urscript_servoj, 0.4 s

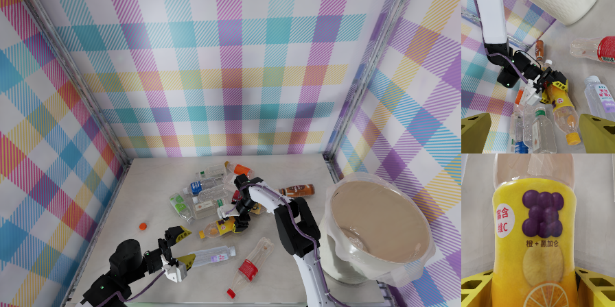R joints 27 131 100 -58 -32 -84, 356 -27 27, -22 49 -84, 93 38 -2, 56. L joints -31 35 22 -3 28 66, 195 101 213, 49 -83 -25, -56 -9 -82, 79. Camera -63 -51 888, 70 2 -71, 0 -100 -3
servoj([0.4672, 2.2856, 1.7530, -1.0063, -0.5593, -1.4713]) # right
rq_move(101) # right
servoj([-0.5379, 0.6163, 0.3896, -0.0507, 0.4825, 1.1517]) # left
rq_move(39) # left

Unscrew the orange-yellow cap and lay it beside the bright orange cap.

servoj([0.4629, 2.2573, 1.8051, -1.0908, -0.5631, -1.4805]) # right
rq_move(214) # right
servoj([-0.5656, 0.6422, 0.3920, -0.0233, 0.4491, 1.1456]) # left
